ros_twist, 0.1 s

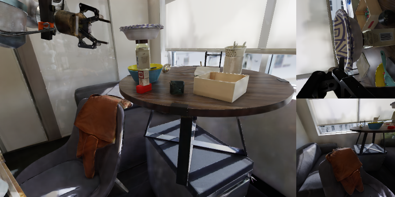R 449 -165 226, 55 -79 -26, -14 22 -96, 66. Camera 73 -610 186, 75 56 -36, 58 -81 -5

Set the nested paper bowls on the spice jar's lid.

twist: {linear: {x: 0.000, y: 0.000, z: 0.000}, angular: {x: 0.00, y: 0.00, z: 0.00}}
gripper: {position: 0.066}
